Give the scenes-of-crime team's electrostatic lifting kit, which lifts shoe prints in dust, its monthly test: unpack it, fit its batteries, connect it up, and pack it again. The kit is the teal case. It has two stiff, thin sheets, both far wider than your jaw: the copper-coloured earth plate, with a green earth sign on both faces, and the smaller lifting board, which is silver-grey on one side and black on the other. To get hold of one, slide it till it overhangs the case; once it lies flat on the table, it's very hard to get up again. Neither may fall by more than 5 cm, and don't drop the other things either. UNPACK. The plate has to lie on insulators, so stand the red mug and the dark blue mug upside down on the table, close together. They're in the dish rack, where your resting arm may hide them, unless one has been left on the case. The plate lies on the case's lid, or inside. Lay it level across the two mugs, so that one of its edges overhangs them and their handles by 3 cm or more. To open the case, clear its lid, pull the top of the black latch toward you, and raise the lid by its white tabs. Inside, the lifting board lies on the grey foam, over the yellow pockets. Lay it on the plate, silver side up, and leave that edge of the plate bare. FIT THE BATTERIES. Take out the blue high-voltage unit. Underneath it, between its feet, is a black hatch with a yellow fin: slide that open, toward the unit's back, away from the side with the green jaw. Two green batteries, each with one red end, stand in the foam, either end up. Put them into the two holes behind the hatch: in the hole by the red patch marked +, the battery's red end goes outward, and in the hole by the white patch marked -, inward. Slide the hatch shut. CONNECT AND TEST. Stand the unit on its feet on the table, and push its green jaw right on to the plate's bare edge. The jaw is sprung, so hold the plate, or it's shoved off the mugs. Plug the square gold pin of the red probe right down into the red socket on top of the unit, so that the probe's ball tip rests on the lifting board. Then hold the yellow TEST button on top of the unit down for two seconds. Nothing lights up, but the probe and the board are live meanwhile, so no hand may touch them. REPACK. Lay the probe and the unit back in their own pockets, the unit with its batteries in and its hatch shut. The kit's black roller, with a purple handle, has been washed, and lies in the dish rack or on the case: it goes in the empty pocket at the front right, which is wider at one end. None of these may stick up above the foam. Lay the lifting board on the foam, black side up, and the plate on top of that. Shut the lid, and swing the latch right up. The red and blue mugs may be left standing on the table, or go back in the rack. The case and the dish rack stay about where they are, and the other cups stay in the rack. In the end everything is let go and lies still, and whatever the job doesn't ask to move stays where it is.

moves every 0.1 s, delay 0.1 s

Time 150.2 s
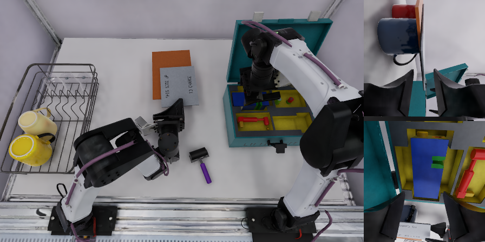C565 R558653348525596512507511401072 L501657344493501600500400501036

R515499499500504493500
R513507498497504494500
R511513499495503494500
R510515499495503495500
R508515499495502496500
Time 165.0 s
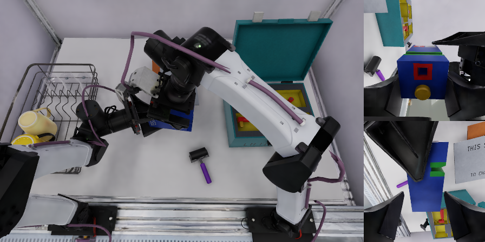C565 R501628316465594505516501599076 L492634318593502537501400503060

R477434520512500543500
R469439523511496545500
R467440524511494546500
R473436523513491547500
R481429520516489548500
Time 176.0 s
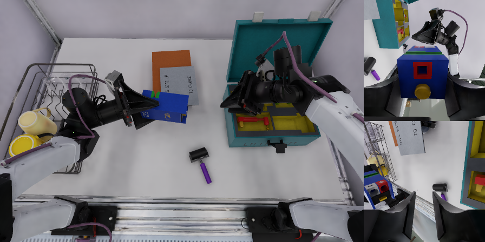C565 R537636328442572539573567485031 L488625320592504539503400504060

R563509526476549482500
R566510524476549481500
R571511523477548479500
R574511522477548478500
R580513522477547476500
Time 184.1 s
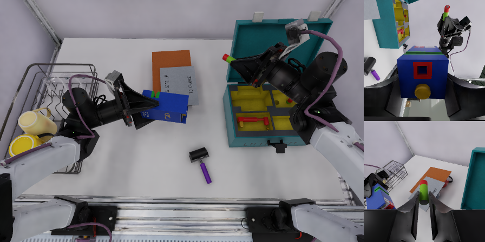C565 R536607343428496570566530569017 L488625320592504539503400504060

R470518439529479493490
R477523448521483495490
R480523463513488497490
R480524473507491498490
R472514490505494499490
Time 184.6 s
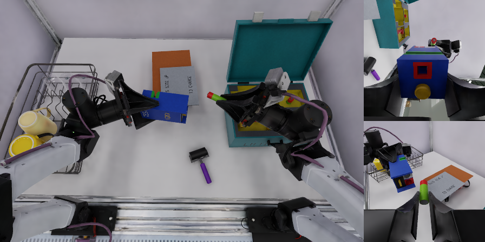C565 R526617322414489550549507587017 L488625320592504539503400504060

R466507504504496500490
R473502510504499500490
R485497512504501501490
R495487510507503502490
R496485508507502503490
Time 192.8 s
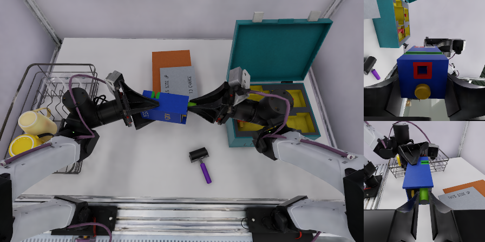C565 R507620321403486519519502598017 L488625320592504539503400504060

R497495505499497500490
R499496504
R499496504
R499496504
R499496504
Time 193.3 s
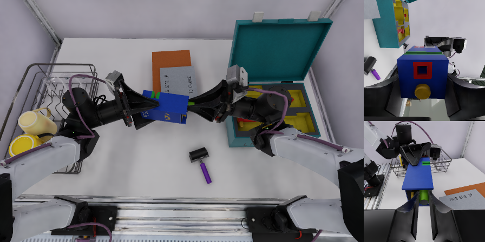C565 R506620321402486516516502599017 L488625320592504539503400504060

R500497504
R500498504
R501498503
R501499503
R501499503
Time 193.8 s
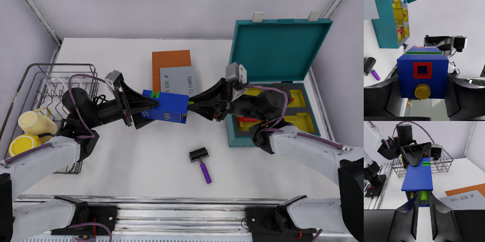C565 R506620321402486514514504599017 L488625320592504539503400503060

R501499503
R501499503
R501499503
R501499503
R501499503
R500499502
R500499502
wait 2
R501499501500500501515
R500499501500500501515
R500499500500500501514
L500499498
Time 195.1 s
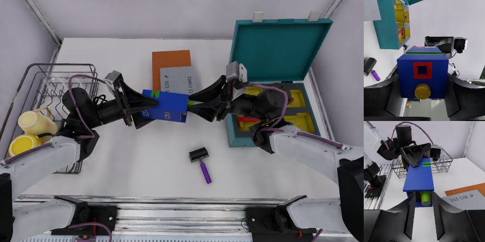C565 R506619321402486515514505599030 L488625321591505541503400505060

L501498496502502500490
L501498496502503500490
L501498496502503500490
R508500499 L500498497
R515500498 L501498497
R514500497 L501499497
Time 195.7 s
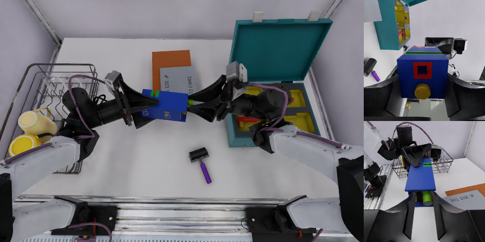C565 R506619321402485514513504599031 L488625321591505541503400505060

R517502496 L501499497
R516506492499500499500 L501499498
R517507491 L501499498
R514507492
R512507492498506498500
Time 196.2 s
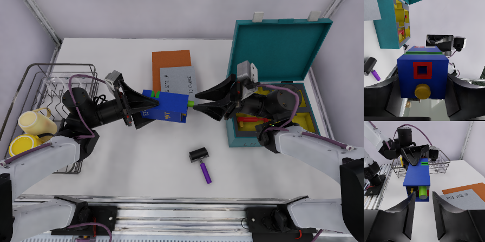C565 R512618322402484514514501599031 L488625321592505540503400504060

R511509493498511498500
R510510495498513498500
R506510501498511498469
R502515506496507497469
R498519506494504497481
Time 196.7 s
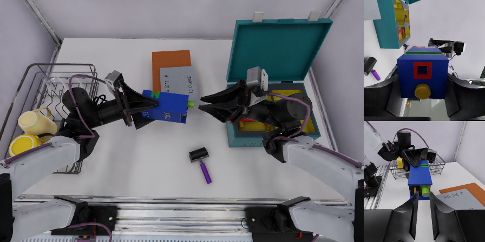C565 R515615319404482521521498598010 L488625321592505540503400504060

R496518504494502497500
R496517503494502497500
R498515503495503497500
R499513503496503497500
R500513503496503497500
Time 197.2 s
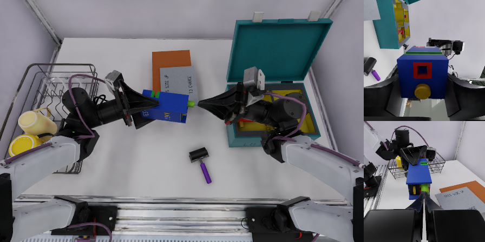C565 R514617320404483521522499598000 L488625321592504540503400504060

R500512503496503497500
R500511503496503498500
R500510502497502498500
R500507501
R500506499
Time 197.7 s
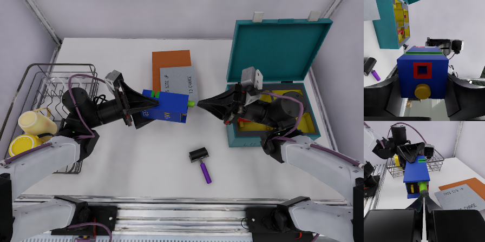C565 R514619321404485524524501597000 L488625321592504540503400503060

R500504498
R500503498
R501501498
hold
hold
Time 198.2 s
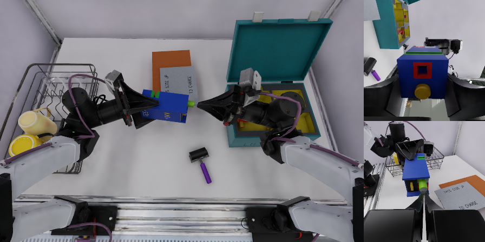C565 R514620321404487525524503597000 L488625321592504540503400503060

R500498499
R500498499
R500498499
R500498499
R500498499
R500498499
R500498499
R499498499
R497498499
R494498499500498500500
R491498500500497500500
R490498502500497500500
R488498504500497500500
R487497506500497500500
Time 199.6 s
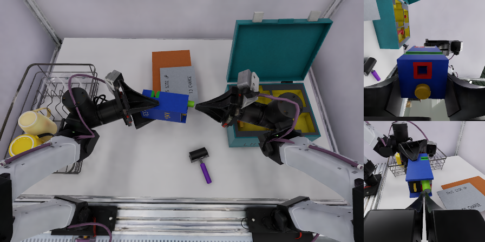C565 R512620319403487522522503597000 L488625321592504540503400503060

R487495507501497500500
R487495507501497501500
R487495507501497500500
R488497507500497500500
R488496507
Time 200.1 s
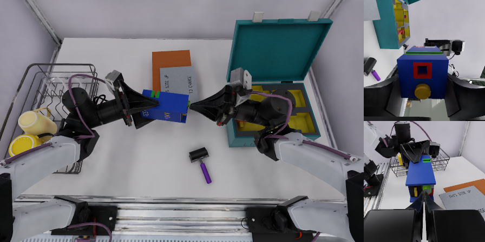C565 R508620320403487519518503598000 L488625321592504540503400503060

R489498507500497500500
R489499507
R489500507
R489498506500497500500
R491497505
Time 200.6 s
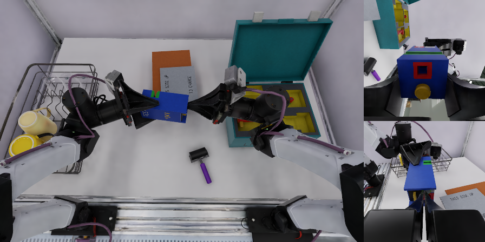C565 R505621320402487516516503599000 L488625321592504540503400503060

R493497506
R495497505
R495497504
R495497504
R495497504
R496498504
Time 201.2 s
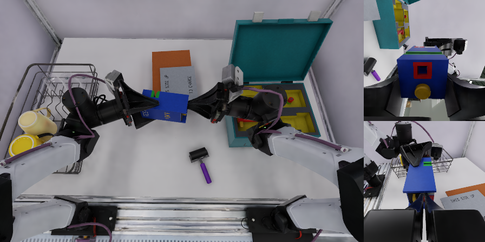C565 R504621321402487515515503599000 L488625321592504540503400503060

R498497502
R499497501
R499497500
R499497500
R499498500
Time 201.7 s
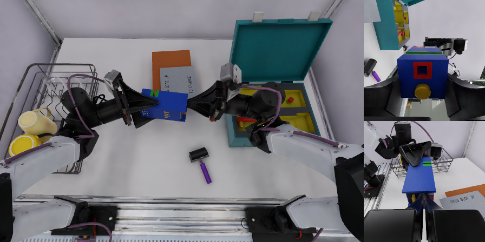C565 R504620322402487515514503599000 L487625321591504541503400503060

R499498500
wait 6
R515498499
R530498498500501501500
R538488517488509502500
R541478536477517503500
R536481547464523503500
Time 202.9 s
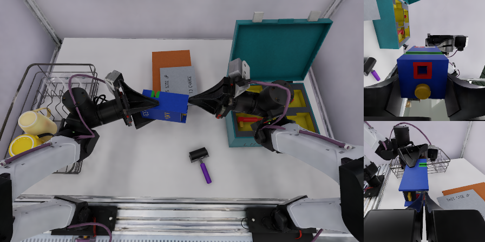C565 R509617324403486518517505598000 L488625321592504540503400504060

R532488556455526503500 L498499502
R535506555447530503500 L498498502
R540520552443533502500 L498498502
R546529545442535503500 L499498502
R551530538443536503500 L499498501
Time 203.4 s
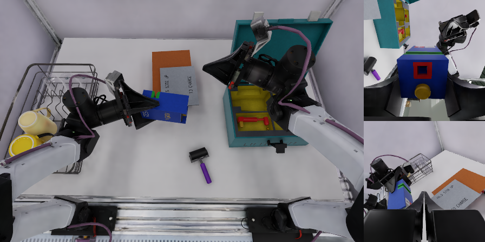C565 R519607343413495549542544579000 L488625321592505539503400504060

R557532529445538503500 L499498501
R561531521447539503500 L499498501
R565533510449540503500
R568534502450541502500
R571535493452542502534
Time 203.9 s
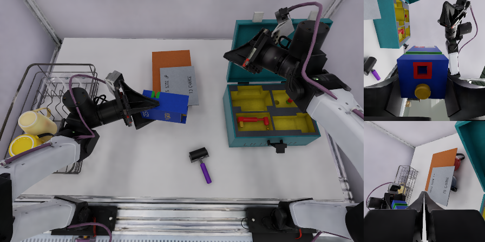C565 R536610355439527575561577521000 L488625321592505539503400504060

R573535486453542501534
R575538479454543500528
R576541474453543499500
R576548471452543498500
R577555468450543497500
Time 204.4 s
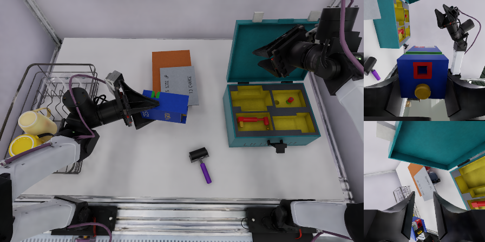C565 R559613355476561576554574458034 L488625321592505539503400504060

R577564466448542496500
R577567464448540496500
R572572468450536496500
R568575470452532497500
R556570474458525498500
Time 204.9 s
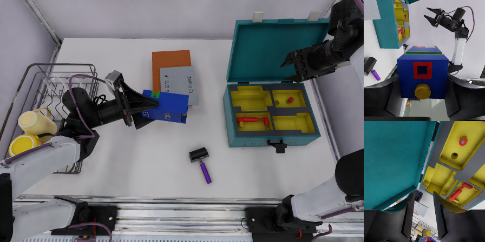C565 R585630352506591541524538411034 L488625321592504539503400504060

R546563477465519499500
R534552479472514500500
R527544481477510501500
R519530480483508501500
R513519478486506501500
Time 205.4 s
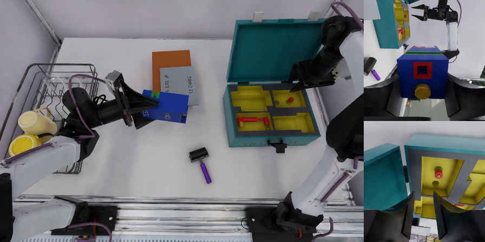C565 R598651354511599510507510401034 L488625321592504539503400504060

R509510476489505500500
R508507477490504500500
R508507477490504500500
R508507477490503500500
R507507479491503500500
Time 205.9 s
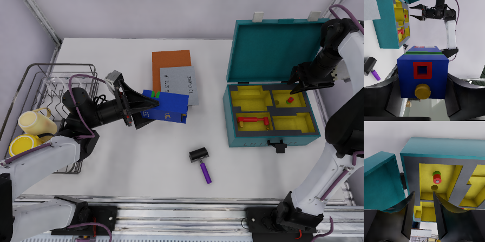C565 R600653353511599507505506400034 L488625321592504539503400504060

R505507483493502500500
R501506488495501501500
R499505493496500501500
R498502497
hold
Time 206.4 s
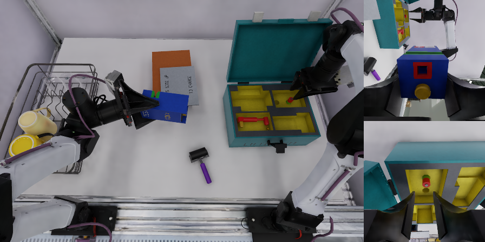C565 R601654348511599499503499400034 L488625321592504539503400504060

R500501501
R500501502
R500501502
R500501502
R500501502
R500500502
R500499502
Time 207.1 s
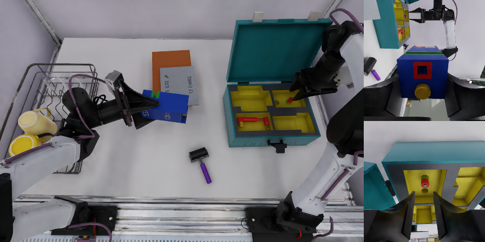C565 R601654348511599498503498400034 L488625321592504539503400504060

R500499502
R500499502
R501506501
R501512500
R502516500
R502513499
R503509501
R503509501
R503510500
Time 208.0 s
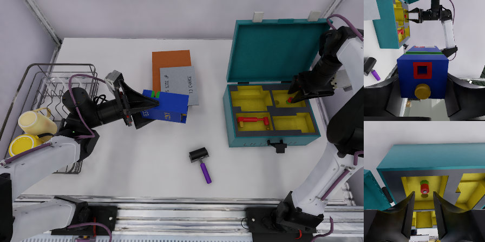C565 R601659347511599498502497400034 L488625321592504539503400504060

R502510499
R503509500
R502509499
R502505500
R502502501
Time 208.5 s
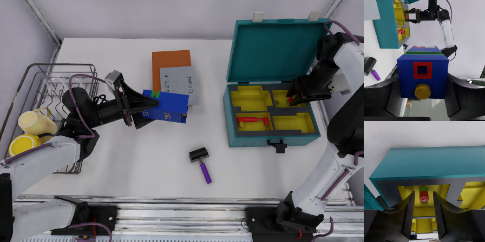C565 R602663347510599497502497400034 L488625321592504539503400504060

R502499501
hold
hold
hold
R501499499501499500474
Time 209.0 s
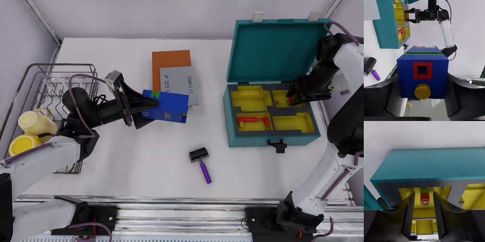C565 R602663347511599498502498400034 L488625321592504539503400504060

R500498499501499500474
R500497500502499500482
R500497499501499500492
R500497499501500500492
R499497499501500500492
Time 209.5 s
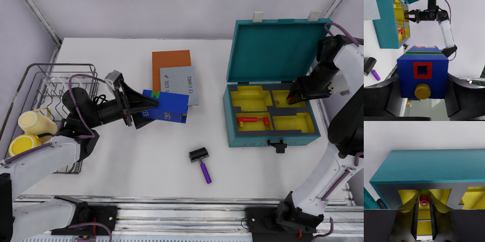C565 R602664347511599499503498400017 L488625321592504539503400504060

R499497499
R499497499
R500497500
R500497500
R500497500
R500497500
R499498500
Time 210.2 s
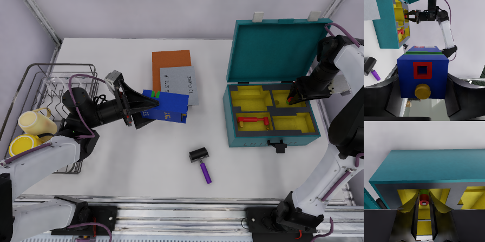C565 R603664347511599499503499400017 L488625321592504539503400504060

hold
hold
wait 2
R499491500502500500490
R499483500504500499490
R499472500507500498490
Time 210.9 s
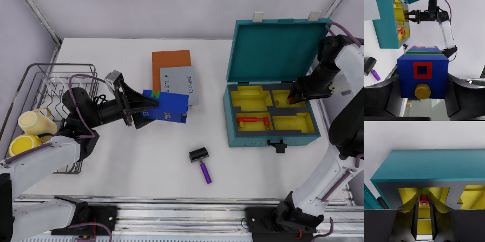C565 R603662347511599500503500400017 L488625321592504539503400504060

R499465500509500497490
R498457502513499497490
R498452505516498496490
R489451518524491497490
R481452533531483497490
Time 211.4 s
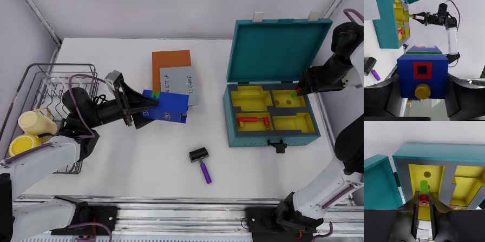C565 R602646347515598516504515401017 L488625321592504539503400504060

R474454545536476497490
R468454555539471496490
R464452558541468494490
R463448557543468492490
R461443553544467490490
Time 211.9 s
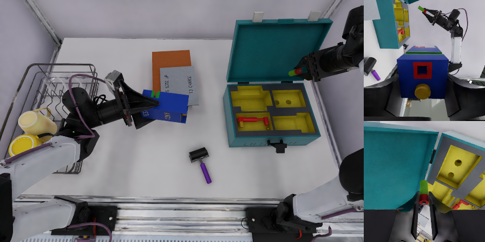C565 R595631356510586550525547415017 L488625321592504539503400504060

R459437550546467489490
R456432544546466487490
R454431538547467486490
R452430529548467484490
R450430522548468483490
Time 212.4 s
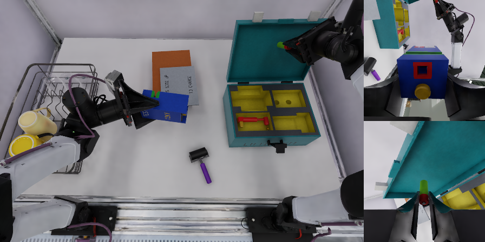C565 R580613368490552585558572462017 L488625321592504539503400504060

R448430512549468481490
R447430506550469481490
R445435494551470480490
R444439486551471480490
R443447473552471479490
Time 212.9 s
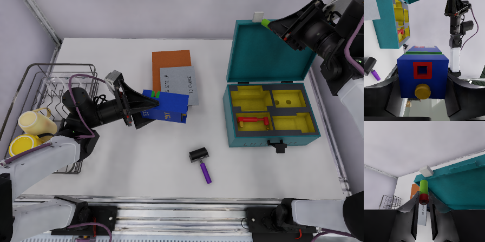C565 R562597369464515592575564518017 L488625321592504539503400504060

R442452464553472479490
R442468449552472480490
R442480438551472480490
R447501430545474483490
R453515428540476485490
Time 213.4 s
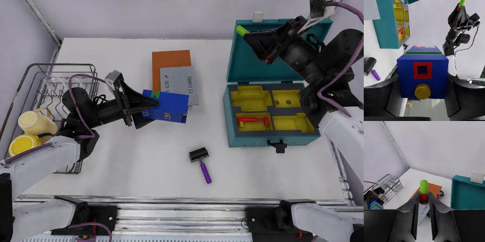C565 R542593352435487575570527566017 L488625321592504539503400504060

R463527435531480489490
R470532443523483491490
R478533454516486494490
R483533461511489495490
R487531469507491497490
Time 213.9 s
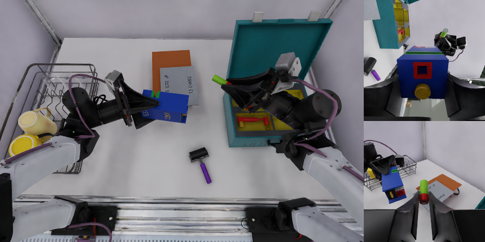C565 R529609328417483553553503584017 L488625321592504539503400504060

R488530474503492497490
R486527481501494498490
R484526486500495498490
R475517498501496499490
R469509511
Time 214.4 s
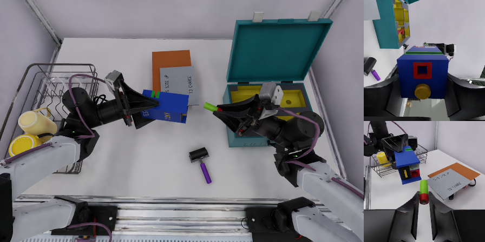C565 R525623318412489546545505589017 L488625321592504539503400504060

R475502515503501501490
R486491515506503502490
R496480514509504503490
R497478512510503504490
R496479510509501503490
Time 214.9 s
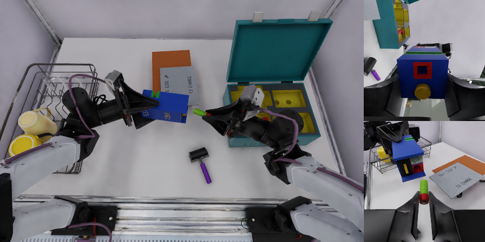C565 R519630319411494545545509589017 L488625321592504539503400504060

R496481508508501503490
R496484507507500503490
R497491504505500502490
R498496502
R499498500
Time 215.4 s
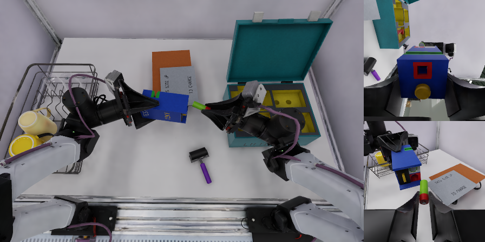C565 R518626321412489545545504589017 L488625321592504539503400504060

R500498499
hold
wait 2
R497502498499499500490
R494504496498498499490
R492505495498497499490
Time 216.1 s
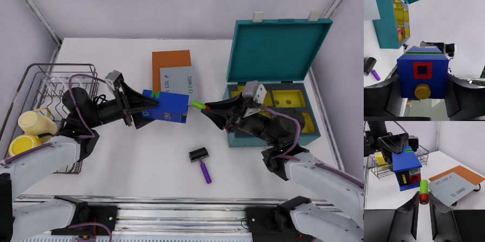C565 R517625321411488545545503589017 L488625321592504539503400504060

R491506496497497499490
R493507498497498499490
R494506499497498499490
R494505500
R494503501498498499490
